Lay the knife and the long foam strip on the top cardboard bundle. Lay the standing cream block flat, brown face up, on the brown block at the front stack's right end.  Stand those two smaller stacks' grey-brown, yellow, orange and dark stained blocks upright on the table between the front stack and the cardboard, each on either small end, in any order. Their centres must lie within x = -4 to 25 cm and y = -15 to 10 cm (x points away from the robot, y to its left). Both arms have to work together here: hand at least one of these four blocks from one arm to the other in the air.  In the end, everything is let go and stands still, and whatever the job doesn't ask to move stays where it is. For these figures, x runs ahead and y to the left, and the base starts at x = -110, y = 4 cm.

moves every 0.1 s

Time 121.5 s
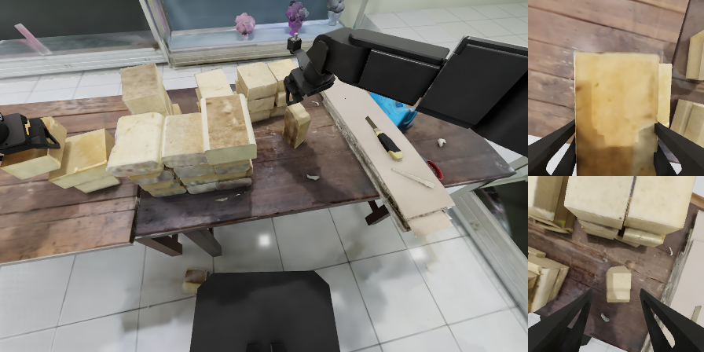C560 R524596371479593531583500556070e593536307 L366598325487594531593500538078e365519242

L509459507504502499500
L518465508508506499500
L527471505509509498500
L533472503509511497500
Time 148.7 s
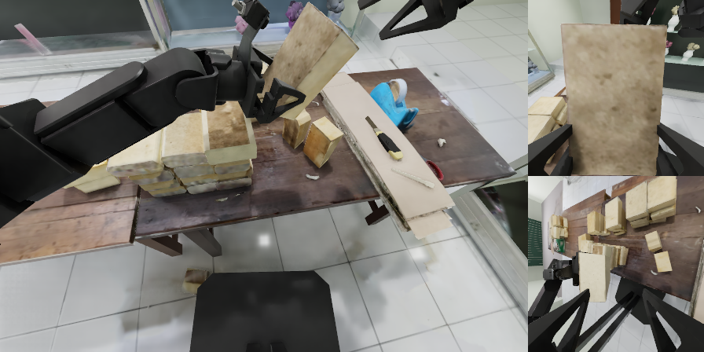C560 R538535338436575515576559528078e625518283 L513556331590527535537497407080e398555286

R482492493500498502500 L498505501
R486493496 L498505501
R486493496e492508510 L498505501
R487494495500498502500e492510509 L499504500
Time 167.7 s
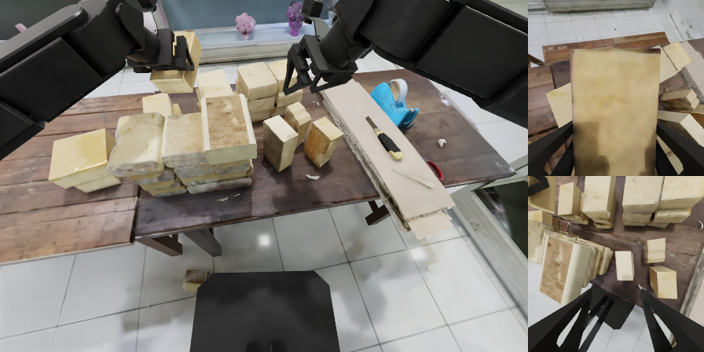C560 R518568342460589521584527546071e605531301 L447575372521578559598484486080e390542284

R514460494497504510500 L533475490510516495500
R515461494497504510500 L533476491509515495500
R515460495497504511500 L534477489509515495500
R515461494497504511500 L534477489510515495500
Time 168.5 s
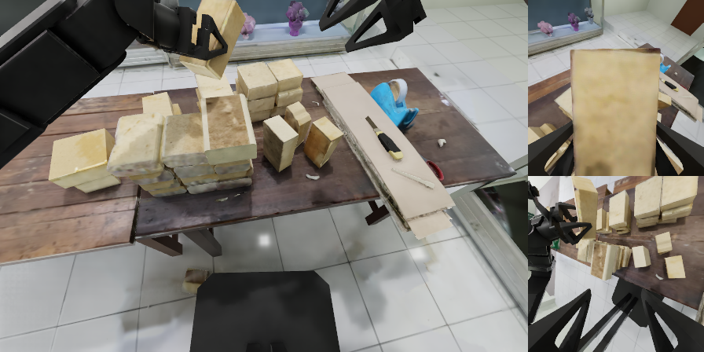C560 R527539336438577514577556532074e617525292 L473558365555557561580482443080e391545283

R511475495496503507505 L528490484508511497500
R511475499498504506500 L527492484506510497500
R508486502500503503500 L529496481506510497500
R504497502 L530496479507511496500
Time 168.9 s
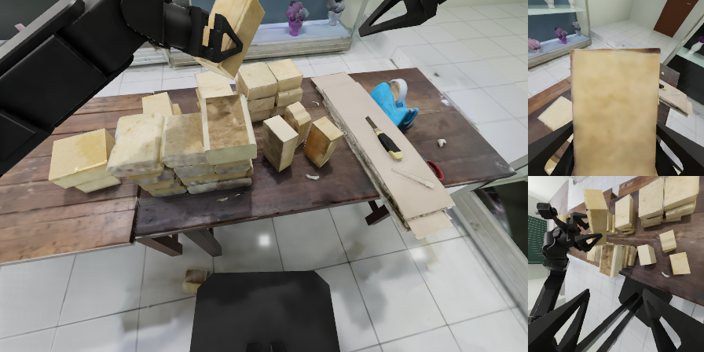C560 R529532335434574514574561529078e619524290 L483554360566549558571485432080e392547284

R503501502 L531498476506512497500
R503500502 L530499475506511497500e508516500
R503500502 L529501473507511497500e508517499
R503500501 L531503471505511496500
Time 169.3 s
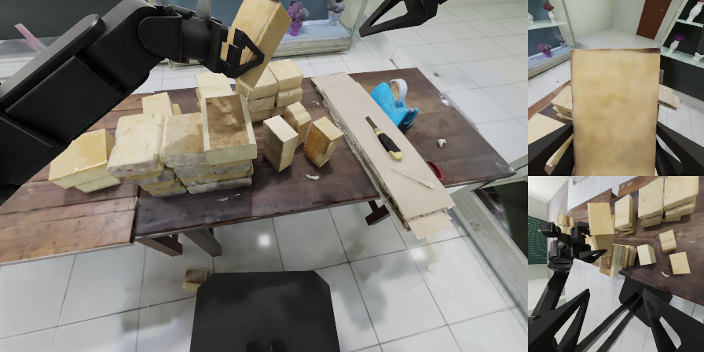C560 R529532335434574514574561529078e619524290 L494554351576541551560489421080e395552284

R502500501e503496497 L529501472506511497500
Re503496497 L530500472507511496500
R502500501 L528505471505511497500
L520506478503508499500
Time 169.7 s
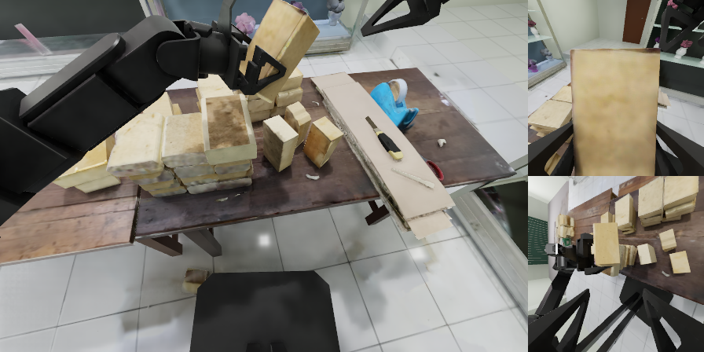C560 R529532335433573514574562528078e620524289 L504553342583534543548494413080e398555285

L515503484503505499500
L514501485503505498500
L516503482503507498500
L514504484503506499500
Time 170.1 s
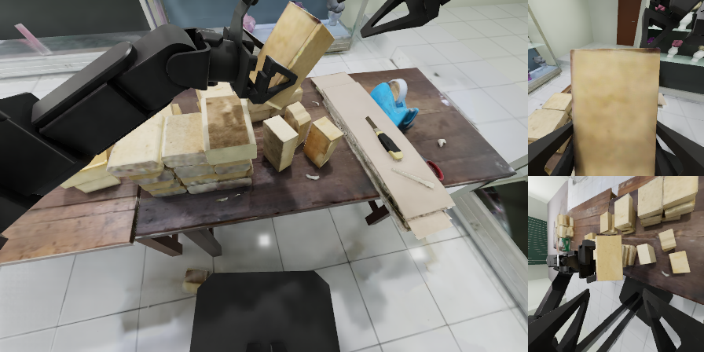C560 R529533335434574514574561528078e620523289 L509553338587530539542497409080e399556286

L510503488502504499500
L509502489501503499500
L509502489501503499500
L509502489502504499500
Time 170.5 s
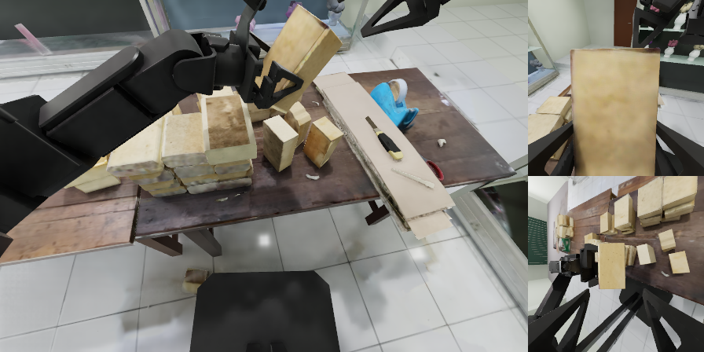C560 R530532335434574514574561528078e620523289 L512553336588529537539498408080e400557286

L509503489502504499500
L507503490e504508498
L505503492
L504501493
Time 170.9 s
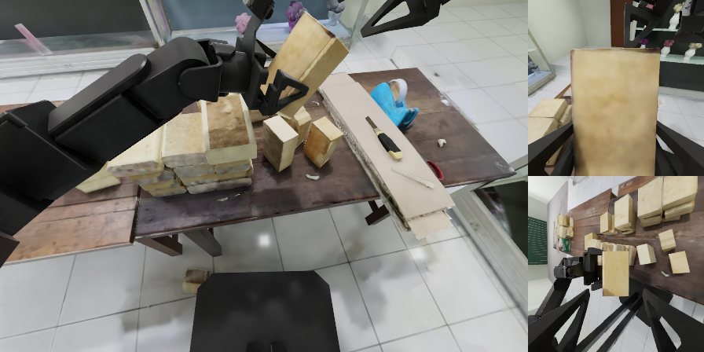C560 R530532335434574514574561528078e620523289 L514555334589528535537499407080e402559286

L501498497
L501498497
L501498497
L501498497
L501499497
L501500498
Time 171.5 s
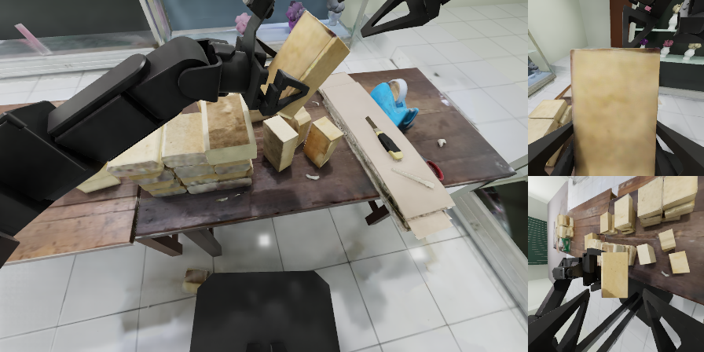C560 R530532335434574514574561528078e620523289 L514554333590528535537499407080e402559286

hold
hold
R490508503
R482515505500499500500
R482516503
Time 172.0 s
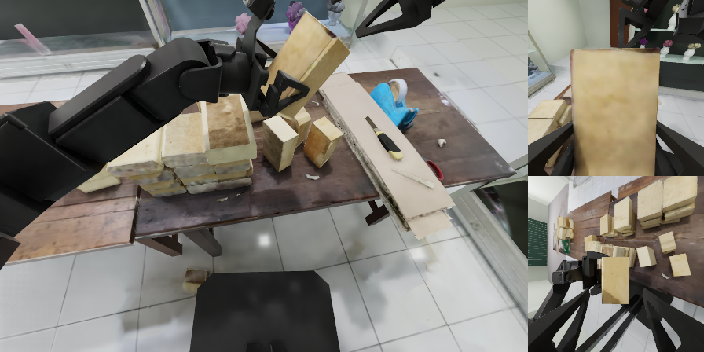C560 R527534336434573515574561529078e619524290 L514555333590528535536499407080e402559286

R482517502
R486518502
R485518501
R489513500
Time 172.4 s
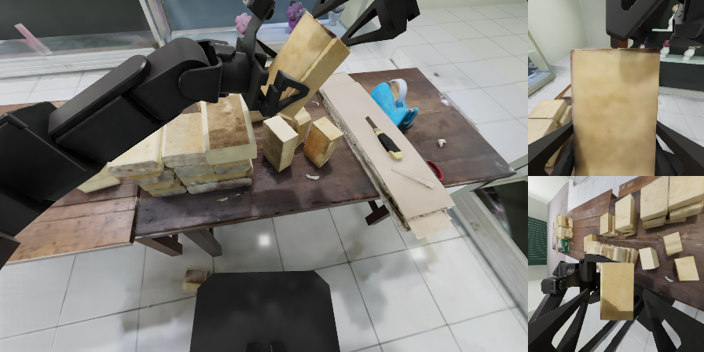C560 R523538337434573515574561529078e616526293 L514555333590528535536499407080e402559286

R490511500
R491511501
R489513500
R490513499
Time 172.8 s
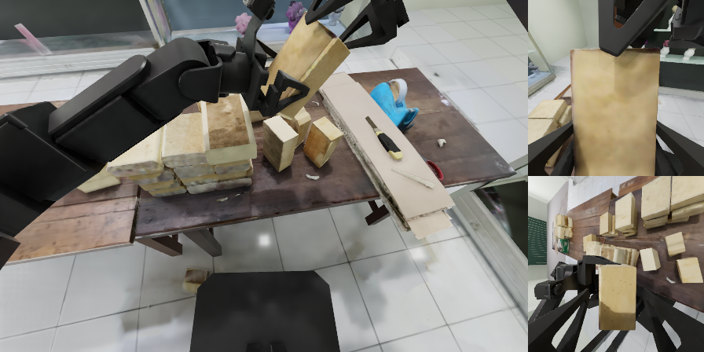C560 R521540337434573515574561529078e614527294 L514555333590528535536499407080e402559286

R491512500
R490511500
R491510499
R493508499499499501495
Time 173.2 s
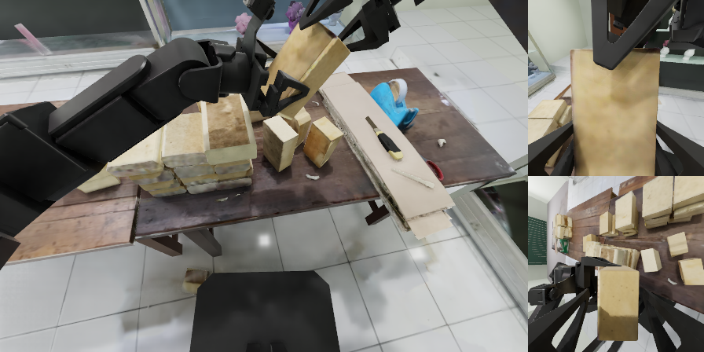C560 R519542338433573515574561529077e613528295 L514555333590528535536499407080e402559286

R495507499499499501495
R496506499499499500495
R496504499499500500495
R496504500500500500495
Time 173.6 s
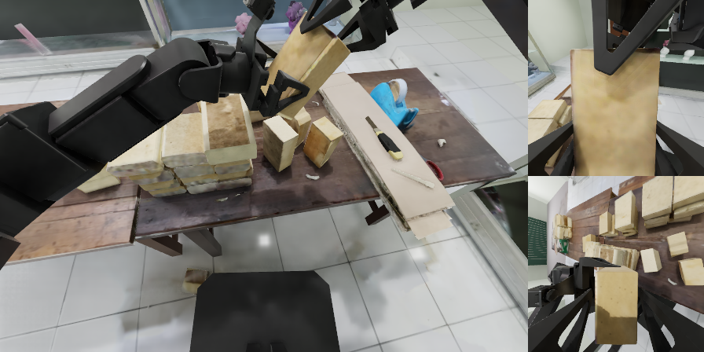C560 R519543338433573514574561529068e613529295 L514555333590528535536499407080e402559286

R496503498500499500495
R498502499500500500495
R499500499500500500495
R498500499500499500495
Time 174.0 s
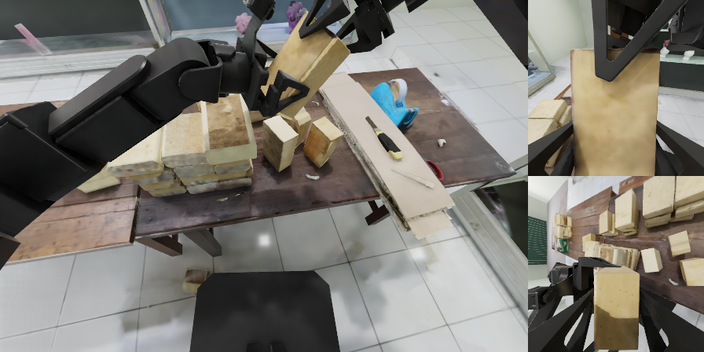C560 R518544338433573514574561529061e613530295 L514555333590528535536499407080e402559286

R499500499500499500495
R500500500500500500495
R500500500500500500495
R500500500500500500495
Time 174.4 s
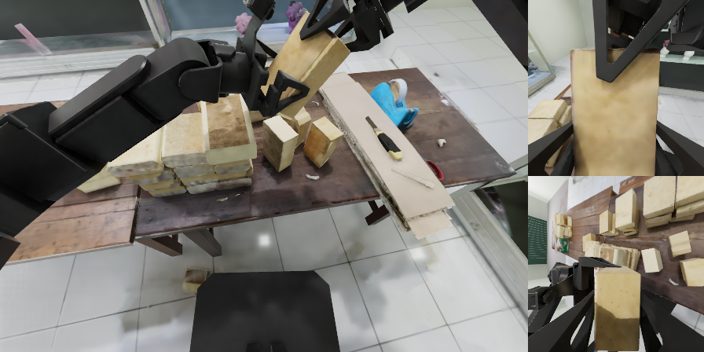C560 R518544338433573514573561529053e613530295 L514555333590528535536499407080e402559286

R500500500500500500495
R500500499500500500495
R500499499500500500495
R500499500500500500495
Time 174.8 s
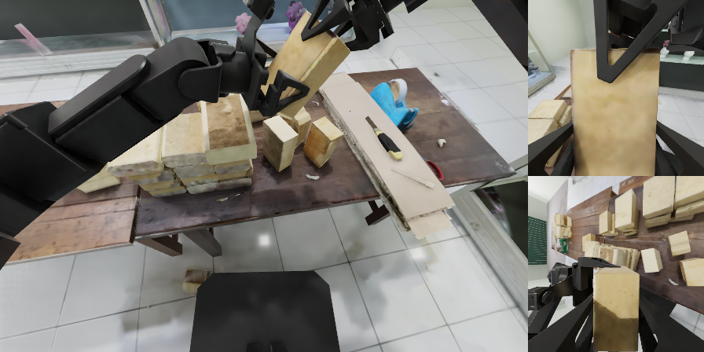C560 R518544338433573514574561529047e613530295 L514554333590527535536499407080e402559286

R500500500500500500495
R500499500500500500495
R500499500500500500508
hold
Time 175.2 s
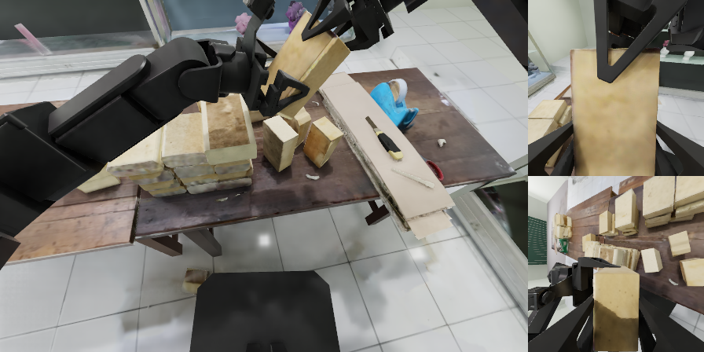C560 R518544338433573514574561529046e613530295 L514554333590527535536499407080e402559286

hold
hold
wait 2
L500500500500500500521
L500500500500500500521
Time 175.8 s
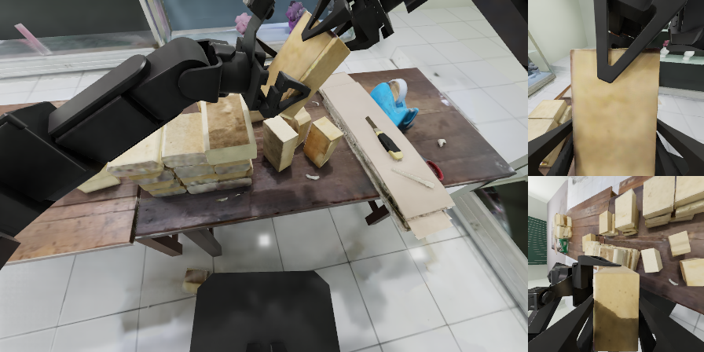C560 R518544338433573514574561529046e613530295 L514554333590527535536499407092e402559286

L500500500500500500513
hold
hold
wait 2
R504494501 L486496495
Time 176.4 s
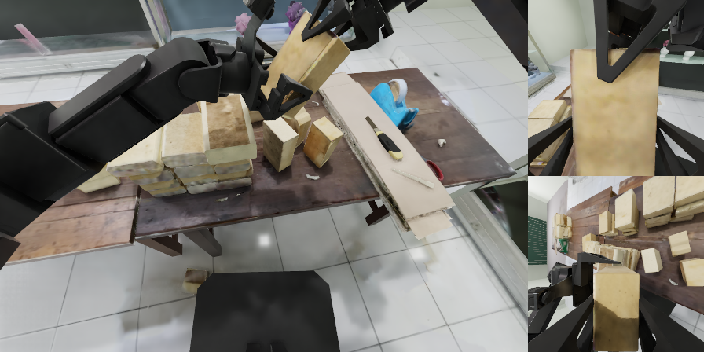C560 R518544338433573514574561529046e613529295 L514554333590527534536499407099e401559285

R509489502 L473492491
R511487504 L467491491
R511495502504500495500 L464492497499494502500
R512505497506498490500 L464492497498491503500
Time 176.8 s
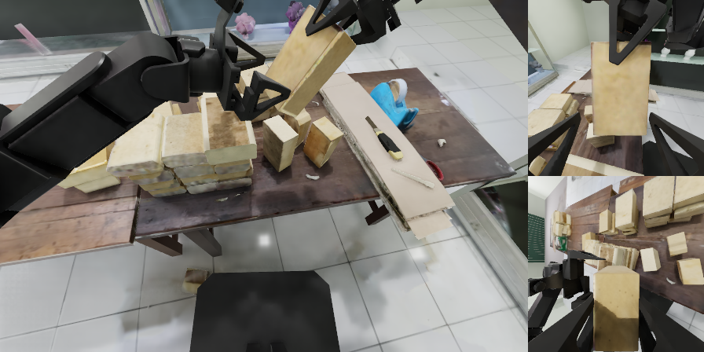C560 R520542338436575514575558531046e613527295 L503552330588529538540499408099e393556279

R509509495505498490500 L472493497499492502500
R504513488505496490500 L471494499498490503500
R504517487507496487500 L467496501496487505500
R504515486505496489500 L473495499498490504500e486496484
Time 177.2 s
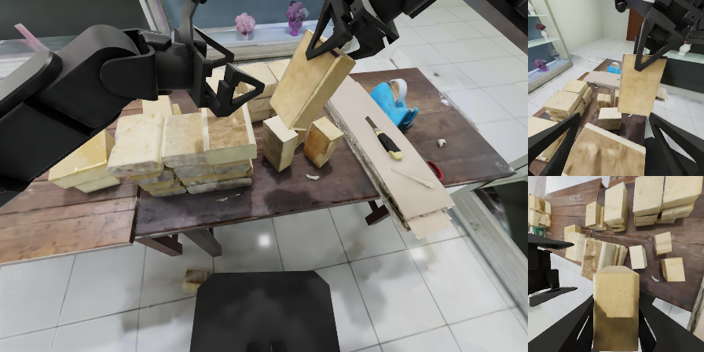C560 R521549334447583517581544539046e613524296 L491550331579536550554498416099e386553273

R503514486506495489500 L471494501498490503500e487496484
R505517487508496487500 L468496502497487503500
R504515487505496490500 L473495501499489504500
R503515486505495489500 L471495501498489504500
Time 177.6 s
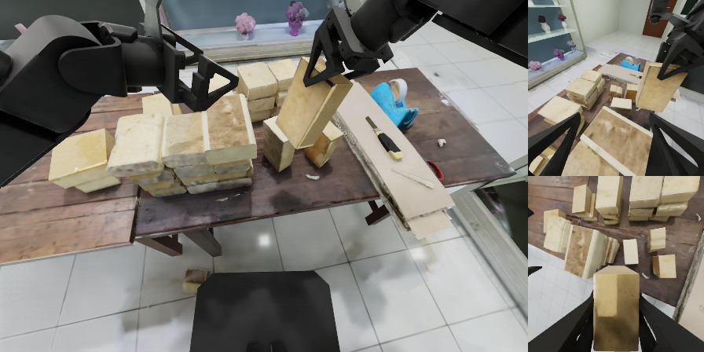C560 R522556330459588522584528546046e612521297 L480550332568542560567497426099e381551267

R504517488507496487500 L468494502497487505500
R501513486504495490500 L473494501498490504500
R499515485505494489500 L472493502499489504500
R499517488508494487500 L466493504498486505500
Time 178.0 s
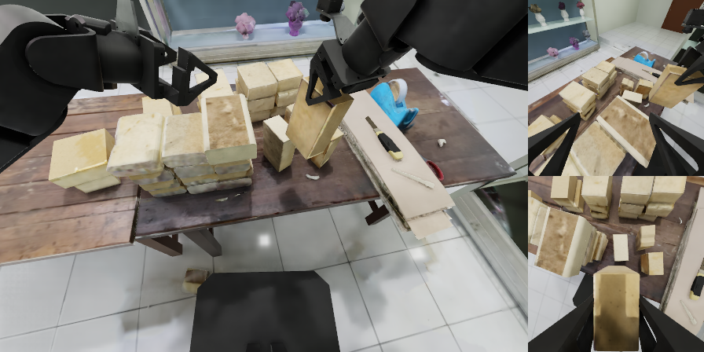C560 R524563327473592529586510551046e610518299 L469550333555549568579497439099e378548264

R497515486504494490500 L472491502500490504500
R498521489502496494500 L486491501501496502500
R500528494502498497500 L497493501e500501499
R500527491499498497500 L499493501e501502500
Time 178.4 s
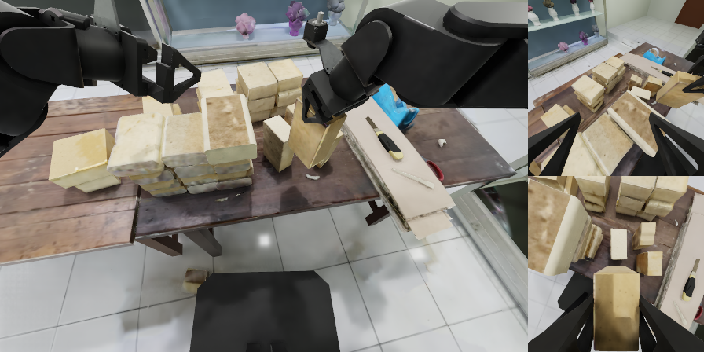C560 R524571325479592532584501554046e606518301 L463549333549551571583499444099e376546262

R500533491498498498500 L499493502
R498534496 L500498500
R501535494 L500498500
R502536496 L499498500
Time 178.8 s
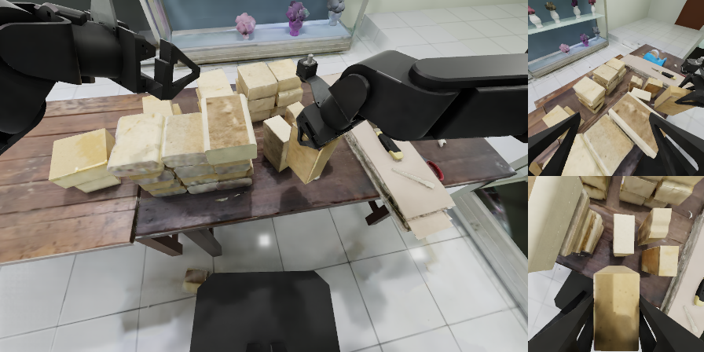C560 R523582322478592531583500556046e605525301 L463548333549551571583499444099e376546262

R501536502 L500498500
R502535499 L499498501
R502535498
R501531501
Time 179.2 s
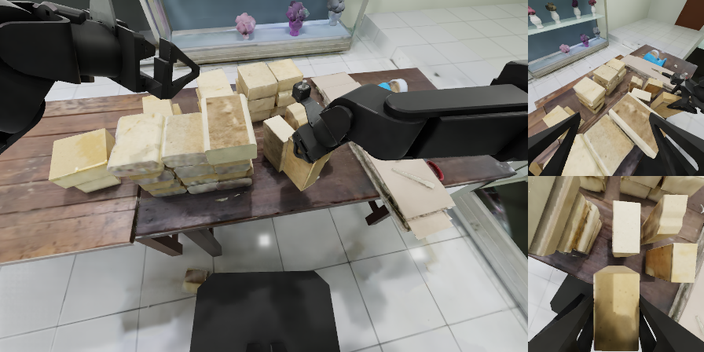C560 R523594323478592532583501556046e604532301 L463548333549551571583499444099e376546262

R502533500
R502524500
R502518500
R501516501
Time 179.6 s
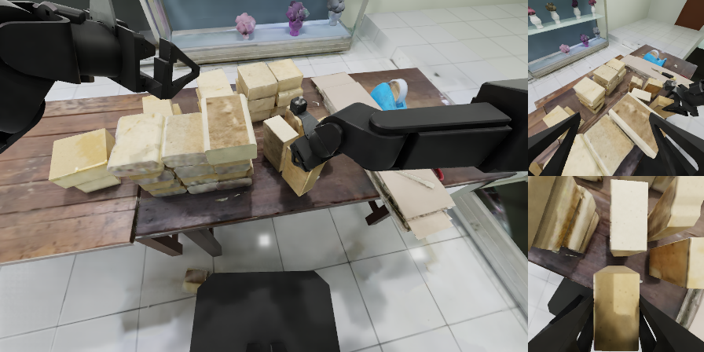C560 R523601323478592531583501556046e604537301 L463548333549551571583499444099e376546262

R502517499e500515496
R502515499e500514496
R501512499
R501508502
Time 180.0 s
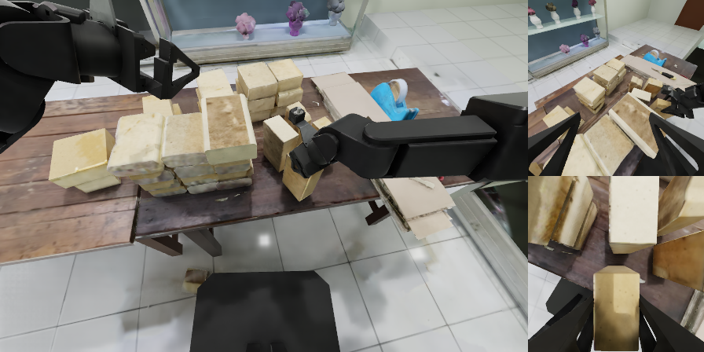C560 R524607322479593530583500556046e604541299 L463548333549551571583500444099e376546262

R500508502
R500510500
R500510500
R501507501
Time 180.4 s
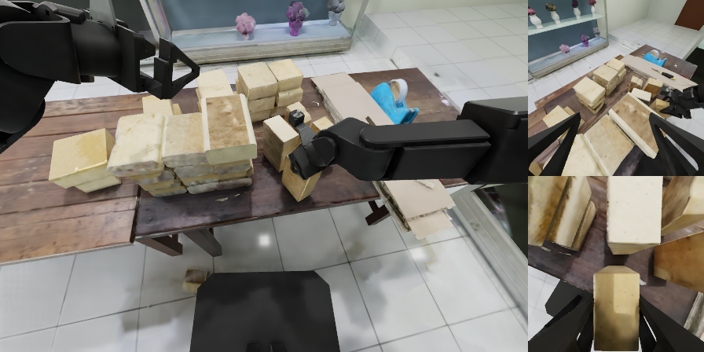C560 R524609322479593530583500556046e603542299 L463548333549551571583500444099e376546262

R500504501
R500502501
R500502500
R501502500
R500502500
R501502500
hold
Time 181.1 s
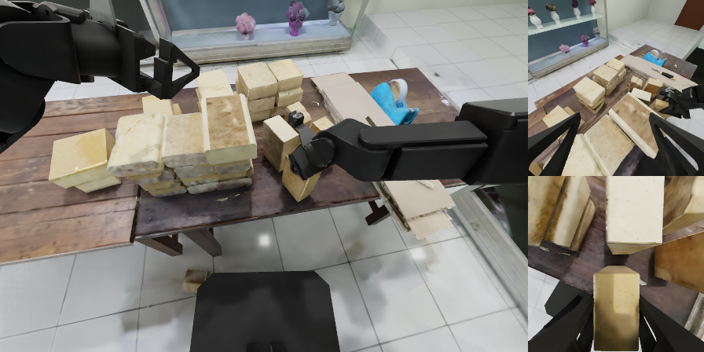C560 R524610323479593530583500556046e603543299 L463548333549551571583500444099e376546262

hold
R500501500500500500525
R500501500500500500525
R500500500500500500515
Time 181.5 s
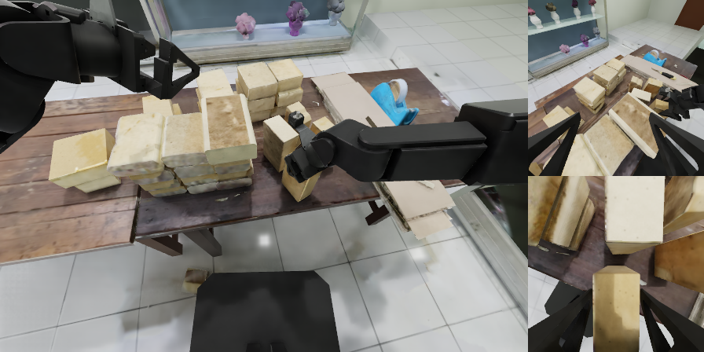C560 R524610323479593530583500556069e603543299 L463548333549551571583500444099e376546262

hold
hold
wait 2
R500484500
R500468500
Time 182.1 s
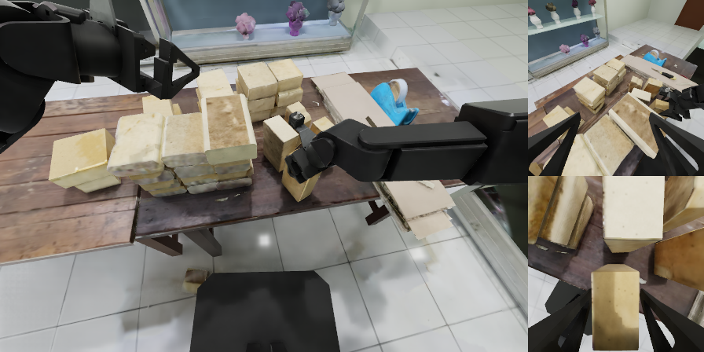C560 R524609322481594529583500555070e603542299 L463548333549551571583500444099e376546262

R499455501
R499449503502499502500
R510452498501500502509
R521452495501500501509
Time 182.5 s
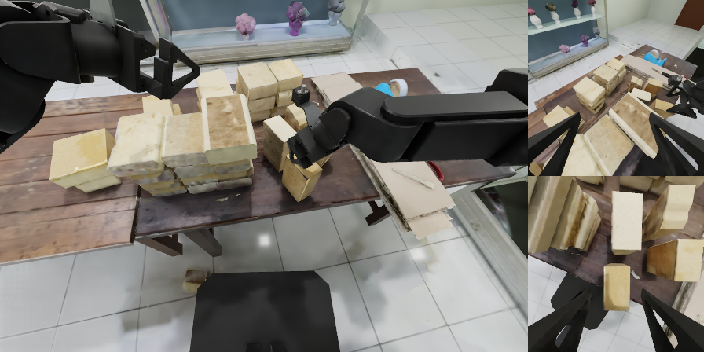C560 R525593322480594529583501556075e606533299 L463548333549551571583500444099e376546262

R530451493502500501516
R531451492502500501512e536474472
R533453490501500501518e536476468
R532453491502500501513
